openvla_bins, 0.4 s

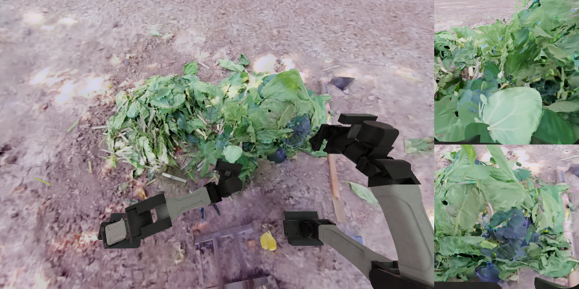R 407 -13 613, -1 -47 88, 100 1 2, 74. L 59 87 793, 22 -76 61, 97 25 -4, 64. Camera 838, 2 -32 -95

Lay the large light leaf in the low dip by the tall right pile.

128 128 128 128 128 128 255 128 128 128 128 128 128 204
